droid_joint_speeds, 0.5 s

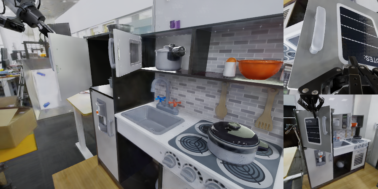R joints -13 -20 44 -127 -26 126 80, 502 207 317, 53 -35 -77, 58 82 2, 0. Camera 205 -489 283, 75 60 -28, 62 -78 0

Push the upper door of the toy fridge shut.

[-0.15, 0.09, -0.29, -0.17, -0.27, 0.67, -0.36, 1.00]
